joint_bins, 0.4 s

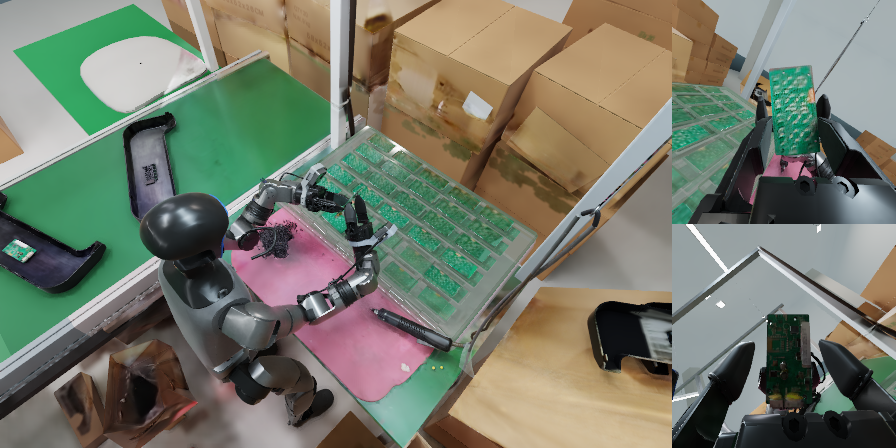R joints -56 -11 -30 30 56 52 66, 369 -67 266, 32 60 73, 77 28 -57, 69. L joints -59 4 14 2 -37 63 -37, 353 -48 251, 36 -92 16, -83 -23 51, 48. Camera -54 -431 1000, 39 40 -83, 71 -70 0

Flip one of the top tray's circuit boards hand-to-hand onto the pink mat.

127 128 128 128 128 128 127 203 128 128 128 128 128 128 128 116
